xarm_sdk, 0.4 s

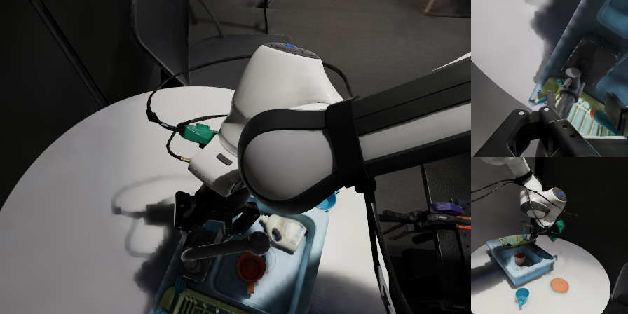R 718 24 179, 31 51 -80, -91 -9 -40, 52. Camera 652 127 721, 4 -45 -89, -100 -10 0
arm.set_servo_cartesian([718.2, 24.4, 178.9, -153.2, 26.2, -71.8])
arm.set_gripper_position(523)

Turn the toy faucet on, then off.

arm.set_servo_cartesian([729.3, 27.3, 160.2, -153.5, 26.6, -71.0])
arm.set_gripper_position(522)
